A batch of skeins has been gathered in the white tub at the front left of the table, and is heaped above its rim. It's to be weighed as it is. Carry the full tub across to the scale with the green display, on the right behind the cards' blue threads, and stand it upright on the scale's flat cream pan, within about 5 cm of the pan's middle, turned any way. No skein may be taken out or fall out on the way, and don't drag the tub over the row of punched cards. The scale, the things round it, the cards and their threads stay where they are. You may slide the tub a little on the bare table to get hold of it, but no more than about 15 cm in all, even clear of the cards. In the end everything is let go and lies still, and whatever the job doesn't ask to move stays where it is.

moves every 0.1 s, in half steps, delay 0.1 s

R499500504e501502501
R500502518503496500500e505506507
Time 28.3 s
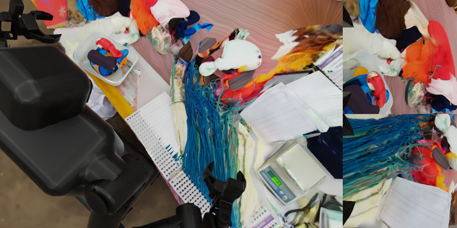C575 R552726262525560576594504466094e455703201 L386723406571560538545502411095e337701300

R497504540506492500500e511512512
R495506560508488497500e517518520
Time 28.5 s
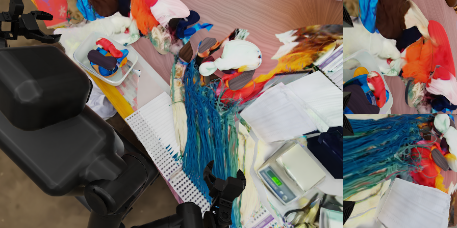C575 R552726265524558578595504468094e455704202 L386723406571560538545502411095e337701300

R492504581511482497500e521522527
R489504600513478498500e527528535
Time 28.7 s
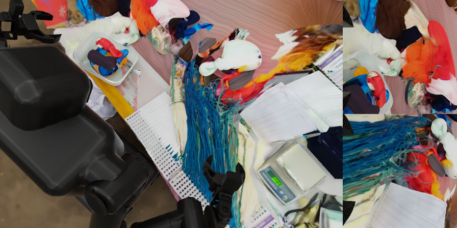C575 R551727273520555581596504474094e458706205 L386723406571560538545502411095e337701300

R481498617514474494500e532530542
R473492632515472492500e534530546
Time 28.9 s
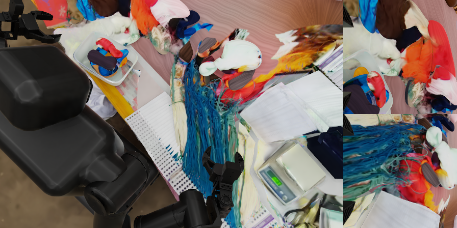C575 R550727285514551585598502483094e461709209 L386723406571560538545502411095e337701300

R464488645516468491500e538530553
R454480657518462489500e543530560
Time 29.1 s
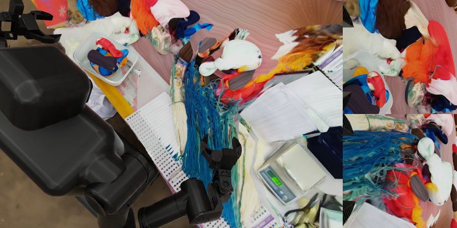C575 R547726299506546589600500493094e464712214 L386723406571560538545502411095e337701300

R439470665516458488500e549528565
R426462667516456482500e551524569
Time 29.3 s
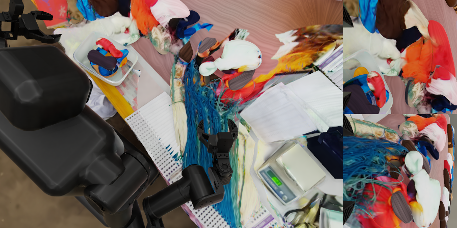C575 R541723315495541591600495508094e469715221 L386723406571560538545502411095e337701300

R409454668516454479500e550518574
R393450662516450476500e552514576
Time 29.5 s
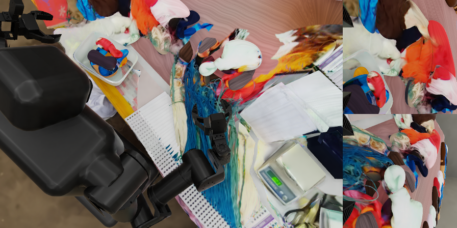C575 R532719332483537591596487523094e474717228 L386723406571560538545502411095e337701300

R378446654514448472500e555508579
R366450641512446468500e554502581
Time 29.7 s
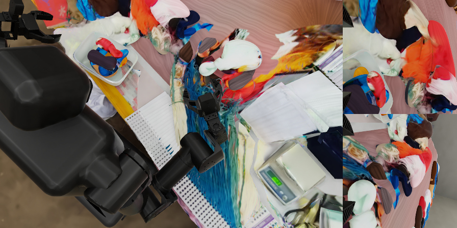C575 R520714348470535589589476539094e479718236 L386723406571560538545502411095e337701300

R351452627512444465500e554496581
R345460608511444461500e553490579
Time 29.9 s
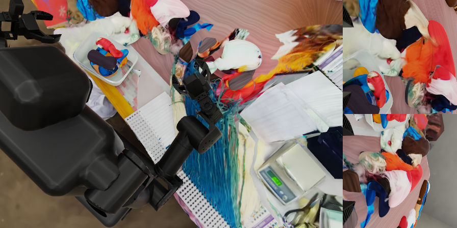C575 R505709362458535583576463554094e485717244 L386723406571560538545502411095e337701300

R342470587509444457500e551484578
R342484568507446453500e548478575
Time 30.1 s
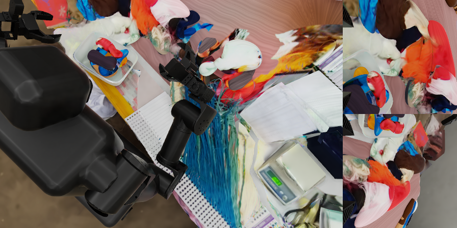C575 R489705371447540575557451566094e490716252 L386723406571560538545502411095e337701300

R350502548507446450500e547474571
R357518528506446449500e545470567
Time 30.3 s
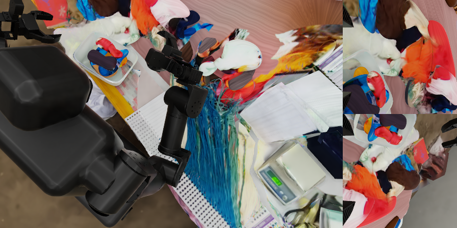C575 R474705377442548566533440573094e495713260 L386723406571560538545502411095e337701300

R373536513504450447500e543466563
R390550501503452446500e542462559
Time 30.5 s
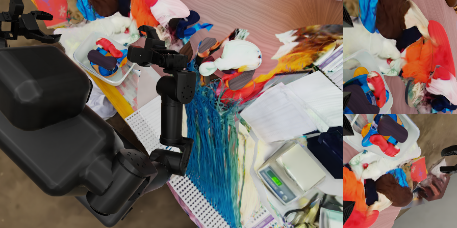C575 R463707378441556558515436575094e498711265 L386723406571560538545502411095e337701300

R413562489500454446500e539460556
R435572482498458445500e535460550
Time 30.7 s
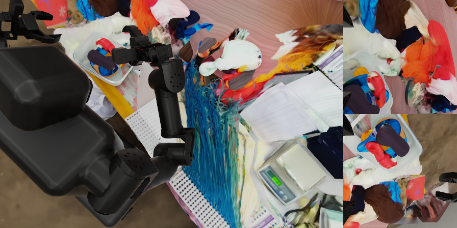C575 R451714377445569547483436575094e503706272 L386723406571560538545502411095e337701300

R458578478500462446500e534460543
R477580474498464448500e530460538
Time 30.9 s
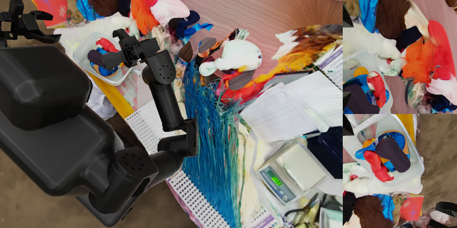C575 R446722375453579540461441571094e506702276 L386723406571560538545502411095e337701300

R497580473497466452500e526462534
R511574472496470456500e524464530
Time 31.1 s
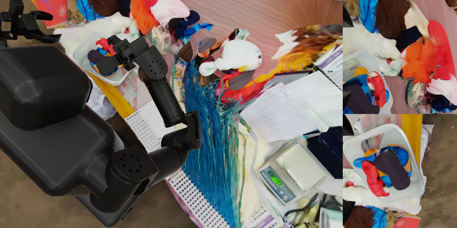C575 R445730373463586534443450565094e509698280 L386723406571560538545502411095e337701300

R524568476496476459500e521466524
R530558478496480462500e518470522
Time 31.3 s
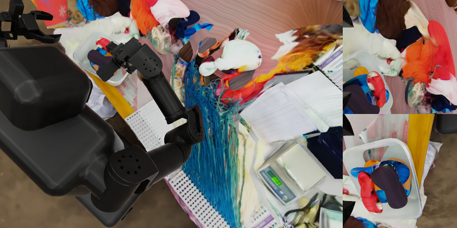C575 R447737370473591531430460559094e511695282 L386723406571560538545502411095e337701300

R530550481497482468500e515474516
R529540486497486476500e513480512
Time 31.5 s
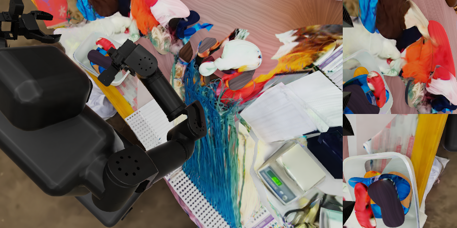C575 R450742368483594528422469555094e512692284 L386723406571560538545502411095e337701300

R525528490498490482500e509486508
R518516495499494489500e506492505
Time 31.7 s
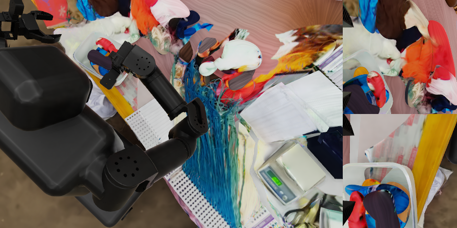C575 R452745367488596527419475552094e513691285 L386723406571560538545502411095e337701300

R507506498e504496501
R504504498
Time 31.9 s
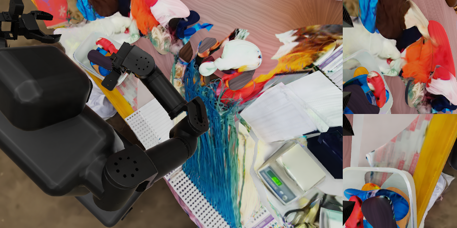C575 R453745367489596527418476551094e513690286 L386723406571560538545502411095e337701300

hold
hold
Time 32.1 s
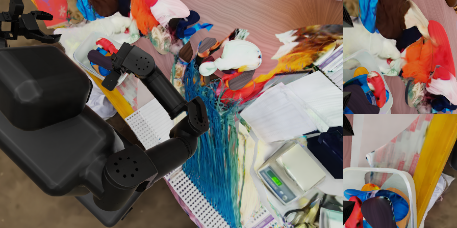C575 R453746367489596527418476551094e514690285 L386723406571560538545502411095e337701300

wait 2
R499510501500502503460
R497520503503502505460
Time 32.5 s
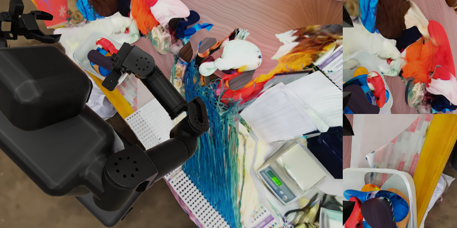C575 R453746367489596527418476551090e514691285 L386723406571560538545502411095e337701300

R499528501503502505460
R499530499503502505460
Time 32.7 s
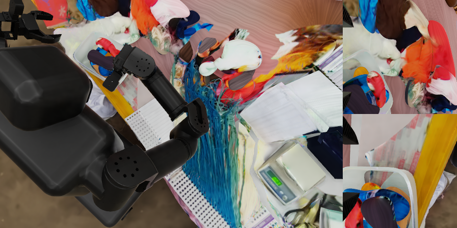C575 R453749368487595529419473552058e514691284 L386723406571560538545502411095e337701300

R496528502503502505460
R497530500500502506469
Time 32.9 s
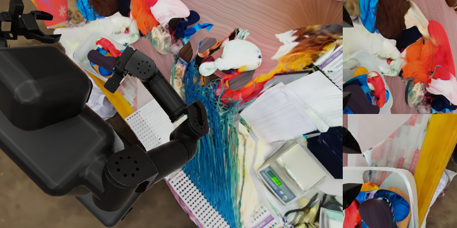C575 R452751368485594531420470551035e513692283 L386723406571560538545502411095e337701300

R496528502502502504483e501498501
R497528503500500503494e500496503
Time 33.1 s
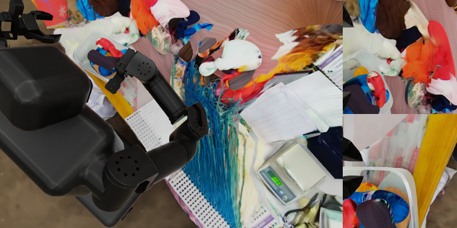C575 R451754368483593531421468552019e514693282 L386723406571560538545502411095e337701300

R497526506
R498524509
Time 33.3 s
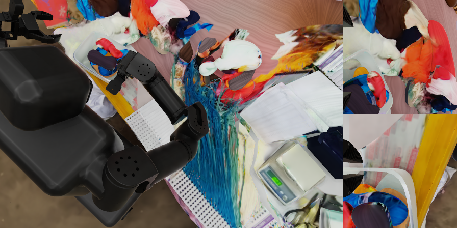C575 R452757369483593531421468552018e513693283 L386723406571560538545502411095e337701300

R493524507
R495526506
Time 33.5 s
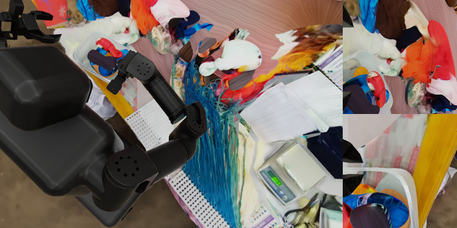C575 R452759370483593531421468552018e512693284 L386723406571560538545502411095e337701300

R492526506501500501500
R493526505
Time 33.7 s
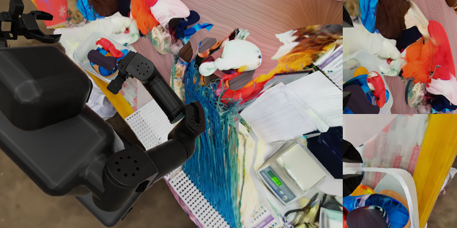C575 R451761371483593532421468552018e512693284 L386723406571560538545502411095e337701300

R493526505
R492524506
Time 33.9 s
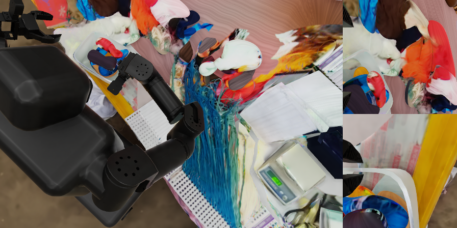C575 R451764372483593532421467551018e510694284 L386723406571560538545502411095e337701300

R495516503
R496512502e499494510
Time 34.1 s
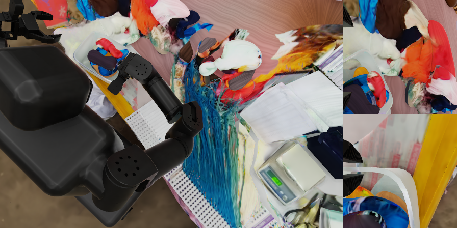C575 R450766372483593532421467552018e510694285 L386723406571560538545502411095e337701300

R496512502e499492510
R499508501499500499482
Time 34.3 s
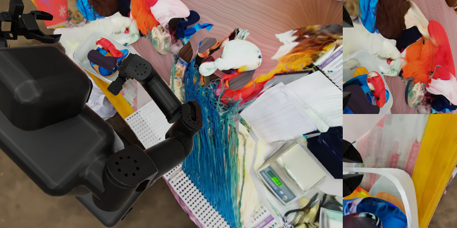C575 R450767373483593532421467551018e510694286 L386723406571560538545502411095e337701300

R497504500497500500482
R499500501500500500489
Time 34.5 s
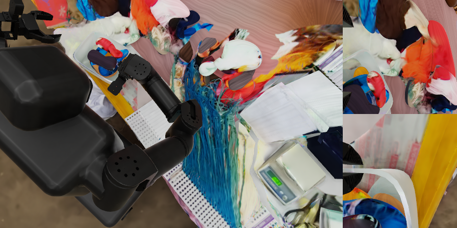C575 R450767373483593532421468552003e509693286 L386723406571560538545502411095e337701300

hold
hold
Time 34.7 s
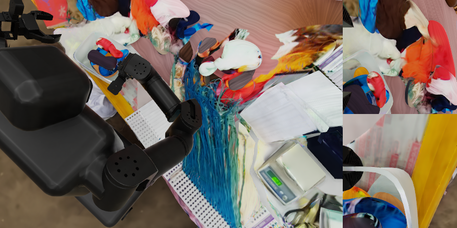C575 R450767373483593532421468551003e509693286 L386723406571560538545502411095e337701300

hold
R500488500
R500476500
R496456502
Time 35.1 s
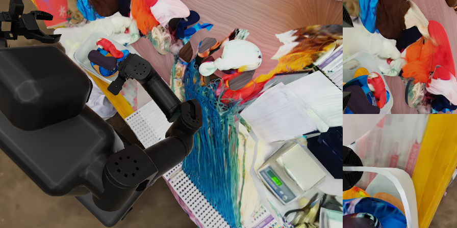C575 R450766372484594531420469552003e510693286 L386723406571560538545502411095e337701300

R496442507
R495458509
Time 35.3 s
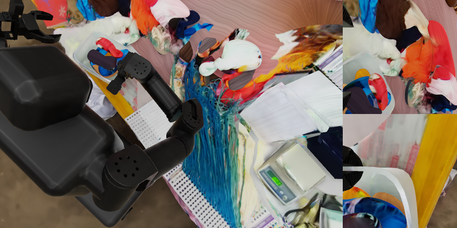C575 R450761372484594531420469552003e511692286 L386723406571560538545502411095e337701300

R496482507
R497494503
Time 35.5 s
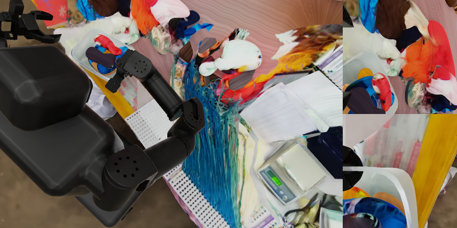C575 R450760372483594531420469552003e511692286 L386723406571560538545502411095e337701300

R497494503
R497494503
R497494503
R497494503
R500496503
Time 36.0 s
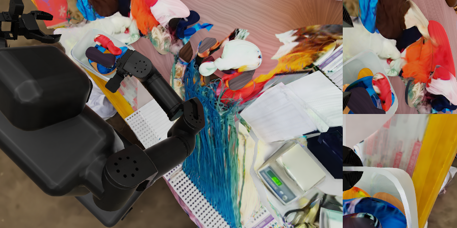C575 R450759372483593531420468552003e511692286 L386723406571560538545502411095e337701300

hold
hold
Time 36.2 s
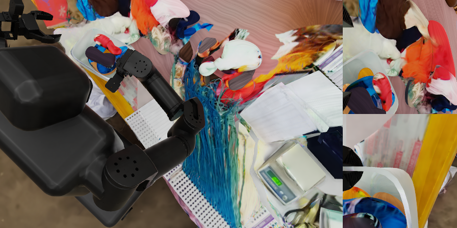C575 R450759372483593532421468552003e511691286 L386723406571560538545502411095e337701300

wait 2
R505494491
R512488484
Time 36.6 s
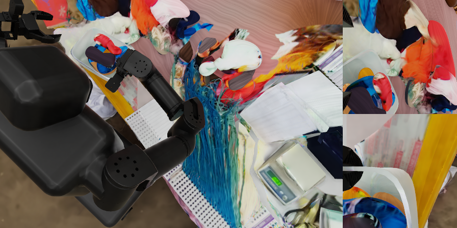C575 R450759372483593532420468551003e512691286 L386723406571560538545502411095e337701300

R522476472
R529468462
